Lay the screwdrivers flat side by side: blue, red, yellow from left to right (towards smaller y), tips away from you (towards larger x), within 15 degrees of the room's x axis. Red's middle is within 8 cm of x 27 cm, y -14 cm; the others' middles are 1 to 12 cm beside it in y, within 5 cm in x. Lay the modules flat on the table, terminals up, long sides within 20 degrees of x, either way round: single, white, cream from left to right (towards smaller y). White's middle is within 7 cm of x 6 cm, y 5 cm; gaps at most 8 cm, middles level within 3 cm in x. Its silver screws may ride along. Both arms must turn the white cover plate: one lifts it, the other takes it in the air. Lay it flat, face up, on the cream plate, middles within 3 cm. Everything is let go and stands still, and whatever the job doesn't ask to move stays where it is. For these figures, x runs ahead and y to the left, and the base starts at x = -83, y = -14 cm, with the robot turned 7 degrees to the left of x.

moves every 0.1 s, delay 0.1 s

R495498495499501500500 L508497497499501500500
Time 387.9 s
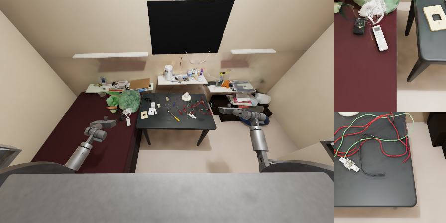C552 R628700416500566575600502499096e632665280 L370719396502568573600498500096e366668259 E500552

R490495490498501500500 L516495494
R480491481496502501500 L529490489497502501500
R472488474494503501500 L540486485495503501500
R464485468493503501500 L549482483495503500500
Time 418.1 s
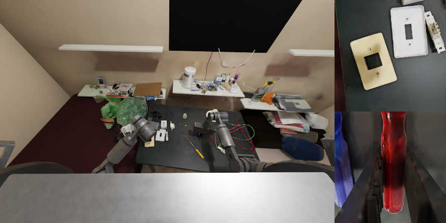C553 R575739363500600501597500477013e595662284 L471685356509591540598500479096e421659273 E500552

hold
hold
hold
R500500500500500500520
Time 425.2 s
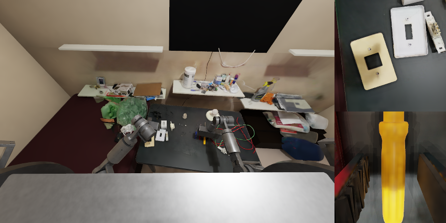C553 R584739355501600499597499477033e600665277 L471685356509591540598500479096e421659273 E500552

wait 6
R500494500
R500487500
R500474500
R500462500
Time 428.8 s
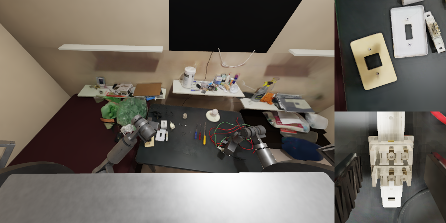C553 R619735330500600500565500576043e648668255 L471685356509591540598500479096e421659273 E500552

R500512499
R500507499500500500460
R500501499500500500460
R500500500500500500471
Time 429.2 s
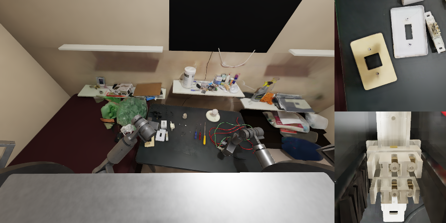C553 R619738330500600500565500576030e647668255 L471685356509591540598500479096e421659273 E500552

R500501500500500500471
R500501500500500500471
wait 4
R500494500
R500488500
R500481501
R499474501
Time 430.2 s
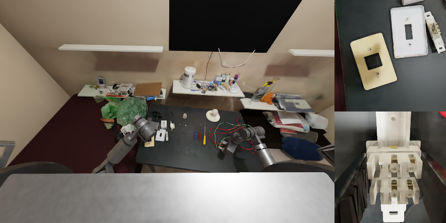C553 R619733330500600500565500576030e648668255 L471685356509591540598500479096e421659273 E500552

R500479502
R500486502
R500493501
hold
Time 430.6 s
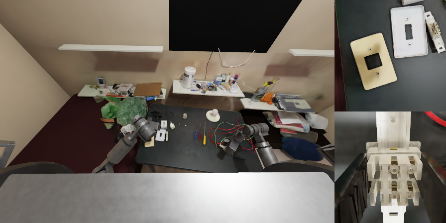C553 R619726330500600500565500576030e648668257 L471685356509591540598500479096e421659273 E500552

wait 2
B501501506
B501501511
B501501516
B501501520
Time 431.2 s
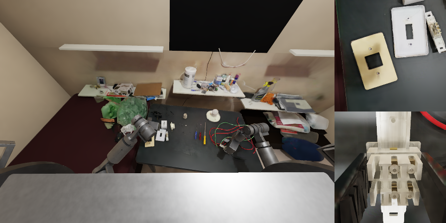C553 R619726331500600500564500577030e648668258 L471685356509591540598500479096e421659272 E500552

B501501522
B501501523
B501501523
B501501523
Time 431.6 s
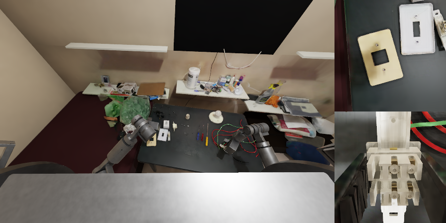C553 R619726331500600500564500577030e648668258 L471685356509591540598500479096e421659273 E500552

B501501523
B501501523
B501501524
B501501524
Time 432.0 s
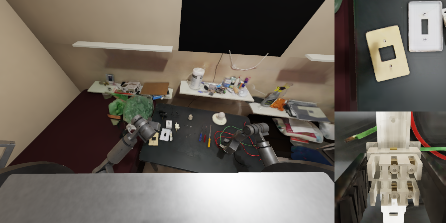C553 R618726331500600500564500577030e648668259 L470685355508591540598500480096e421659272 E500552

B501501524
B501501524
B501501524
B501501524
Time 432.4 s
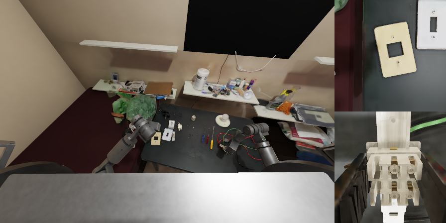C553 R618726331500600500564500577030e648668259 L470685355508591540598500480096e421659272 E500552

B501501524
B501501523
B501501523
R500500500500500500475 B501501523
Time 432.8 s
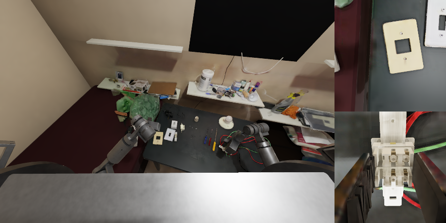C552 R621724327500600500565500576000e649666254 L473683354509591540598500478096e423657271 E500552

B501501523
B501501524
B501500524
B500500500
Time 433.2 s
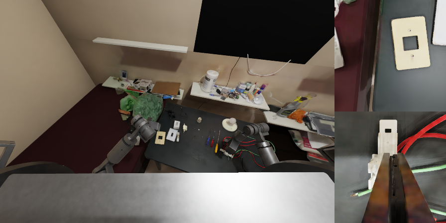C552 R621724327500600500565500576000e649666254 L473683354509591540598500478096e423657271 E500552

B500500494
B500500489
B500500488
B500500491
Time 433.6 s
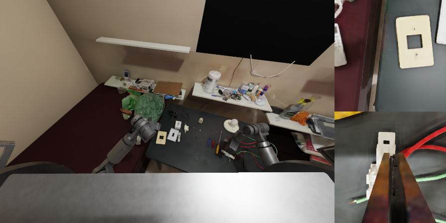C552 R622724326500600500566500575000e650666253 L475683354510591540597500477096e423657272 E500552

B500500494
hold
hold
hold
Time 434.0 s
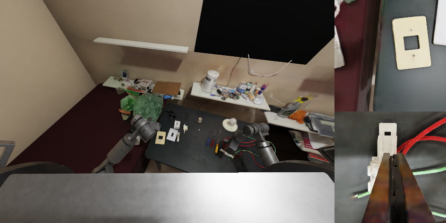C552 R622724326500600500566500575000e650666253 L474683354509591540597500477096e423657272 E500552

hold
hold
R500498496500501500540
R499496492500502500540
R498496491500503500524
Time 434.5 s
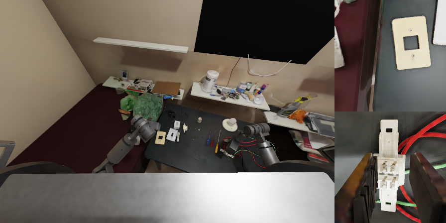C552 R622723325500600501567500574041e650666252 L474683354509591540597500477096e423657272 E500552

R499496492499503500506
R499498496
hold
hold
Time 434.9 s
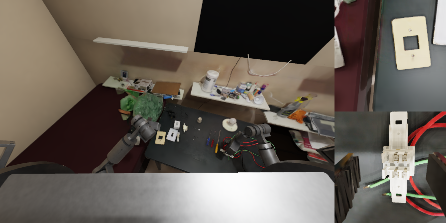C552 R621721323500600500569500573046e649666250 L474683354509591540597500477096e423657272 E500552

hold
R501502499501500497500
R502505498501500494500
R503509496501499488500
R504511495501498484500
R503514496501498488500
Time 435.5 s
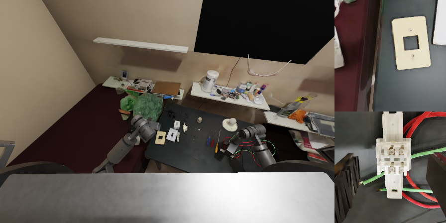C552 R623725321518598502567487573046e647666250 L474683354509591540597500477096e423657272 E500552

R504517498501499492500
R504515498500499497500
R503513499
R503513500
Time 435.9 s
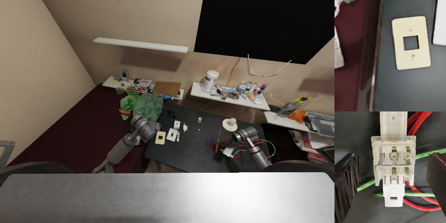C552 R625731321524597503565482574046e646667249 L474683354509591540597500477096e423657272 E500552

R503512500
R502506500500500499460
R500501499500500499460
R499500500500500500470
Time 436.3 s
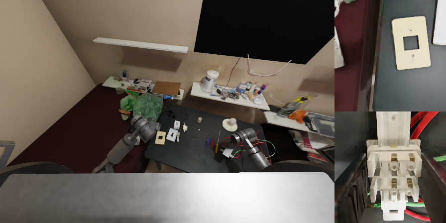C552 R626734321525597503565481574031e646667249 L474683354509591540597500477096e423657272 E500552

R500500500500500500470
R500500500500500500470
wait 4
R500493500
R500485500
R492476502501504501490
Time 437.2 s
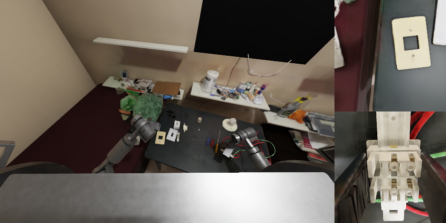C552 R625731320525597502565482574031e644667250 L474683354509591540597500477096e423657272 E500552

R483468502501508502490
R462481504502516503490
R444496506503524505490
R437499504502525506490
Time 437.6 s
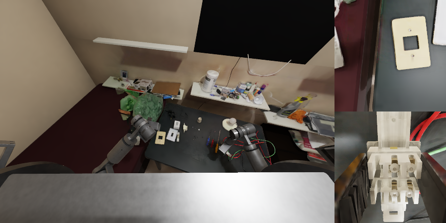C552 R610723322520598500582483554031e631668253 L474683354509591540597500477096e423657272 E500552

R438500504502525505490
R439500505503525505490
R439500504503524505490
R438500503502525505490
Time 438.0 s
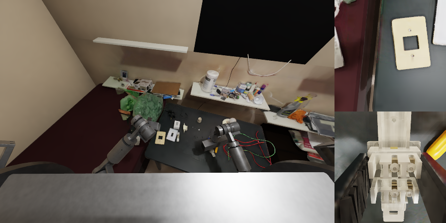C552 R584723324513599497598488517030e606666255 L474683354509591540597500477096e423657272 E500552

R438499504502525505490
R439499504503524505490
R439500503503525506490
R441504503502524505490
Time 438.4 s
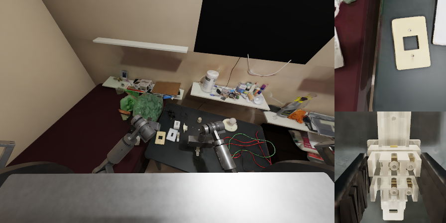C552 R557723326504600498597496476030e588661255 L474683354509591540597500477096e423657272 E500552

R443507503502523504490e477489506
R467518501501512503490e498499508
R492530501500502501490
R499524500
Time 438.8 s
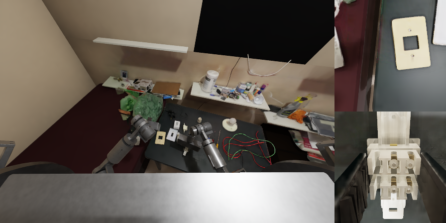C552 R542731327500600500590500457030e581658257 L474683354509591540597500477096e423657272 E500552

R500514499
R500507500e509505504
Re508504504
R502500501
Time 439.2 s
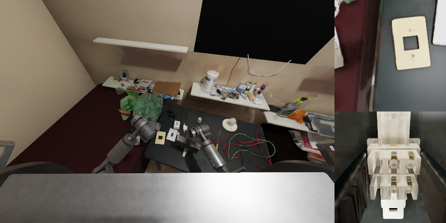C552 R542735327500600500590500456030e583659258 L474683354509591540597500477096e423657272 E500552

hold
R500500500500500500519
R500500500500500500519
R500500500500500500509
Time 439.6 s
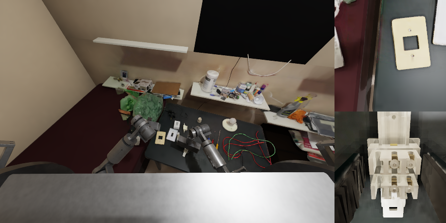C552 R542735327500600500590500456050e584659258 L474683354509591540597500477096e423657272 E500552

hold
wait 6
R500493500
R500485500
R500470502501498500500
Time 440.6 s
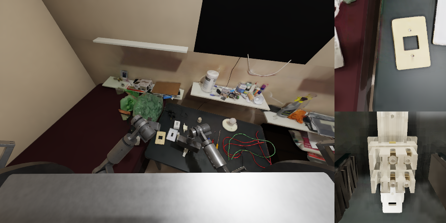C552 R542732327500600499590500456049e584659258 L474683354509591540597500477096e423657272 E500552

R501457503502497501500e503502506
R504465515507486504500e519509508
R510476527512475506500
R512489528512473506509
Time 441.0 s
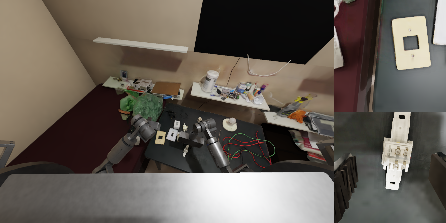C552 R544716333493599509597509478049e591662261 L474683354509591540597500477096e423657272 E500552

R512500528512473506509
R513503528512473506500
R513503528512472506500
R513503528513472506500
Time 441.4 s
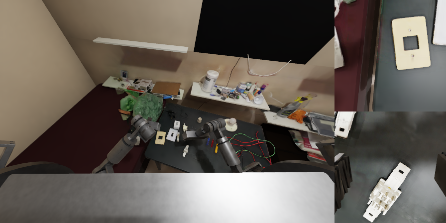C552 R548716346475595521595520525058e607666265 L474683354509591540597500477096e423657272 E500552

R514504528513473506500
R514504528512473506500
R514503528512473506500
R514503528512473506500
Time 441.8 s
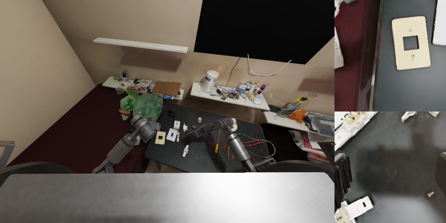C552 R552716358455586524572520567058e625667272 L474683354509591540597500477096e423657272 E500552

R513503528512473507500
R513502529512473507500
R513502529512473506500
R511502526511476505500
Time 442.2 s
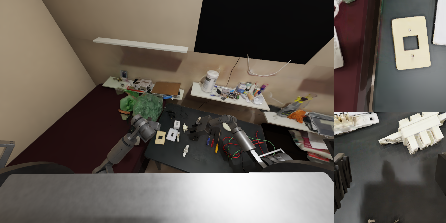C552 R556717368439577517539512591058e636664282 L474683354509591540597500477096e423657272 E500552

R510501523510479505500
R507500516507485504500
R504500511504491502500
R501500506502495501500
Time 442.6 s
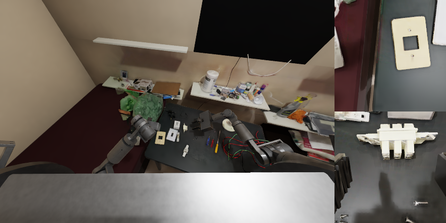C552 R560718377430571507511501599058e638660294 L474683354509591540597500477096e423657272 E500552

R500500502
hold
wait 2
R497506500
R494512501500501500500
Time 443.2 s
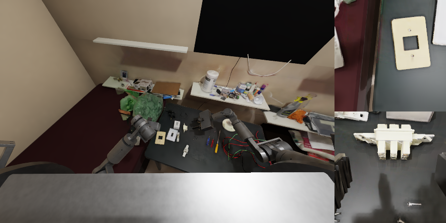C552 R560718378430571506509500600058e636659296 L474683354509591540597500477096e423657272 E500552

R488523501500502500500
R483532501500502500500
R483527501
R484520501499501500500
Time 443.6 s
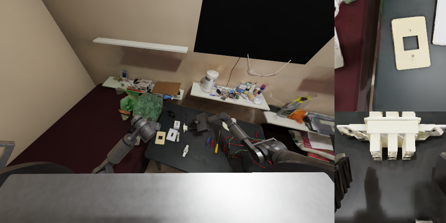C552 R554730378430571508511500599058e630659297 L474683354509591540597500477096e423657272 E500552

R487514501
R490509501
R494504501500500500460
R498501500500500500460
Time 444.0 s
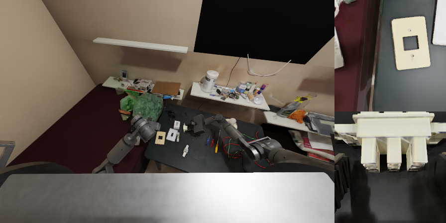C552 R550735379430571508512500599038e626659298 L474683354509591540597500477096e423657272 E500552

R500501500500500500463
R500500500500500500463
R500500500500500500463
hold
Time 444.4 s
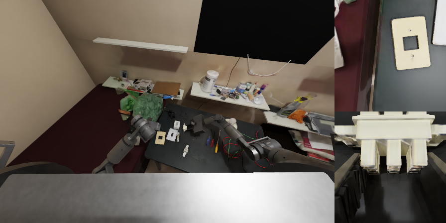C552 R549735379430571508512500599038e626659298 L474683354509591540597500477096e422657272 E500552

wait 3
R500493500 L495499501
R500486500 L490498502
R501472499 L488498502e482505514
R501460498 L488498502e479505517
R503469484497502488490 L492498503
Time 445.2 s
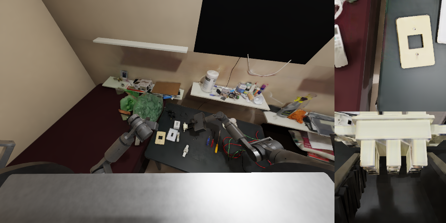C552 R549725378430571508512501599038e628659297 L470683354510591540597500477096e419658275 E500552

R504480469494504478490 L499500501
R504489466494504477490
R503495466494504477490 Le489501512
R502495466494504477490 Le486501515
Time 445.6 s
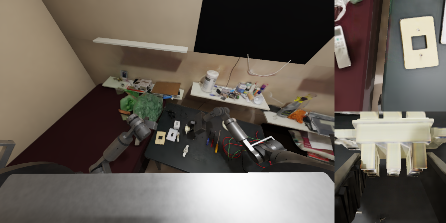C552 R552717363461592503520506598038e626660296 L470682354510591540597499477096e416658277 E500552

R502496466494504477490 L498499502
R501496466494504477490
R501496465494504477490
R501495465494504477490 Le489500512
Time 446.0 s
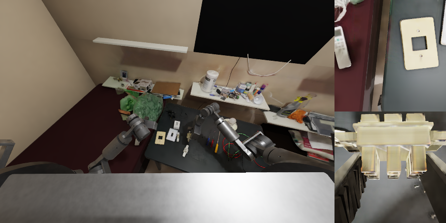C552 R554716349493600495529507596038e616658299 L469682355509591540597500477096e414658279 E500552

R501495465493504476490 Le488500513
R501495465493503477490
R500495466494503477490
R501498465494504476490
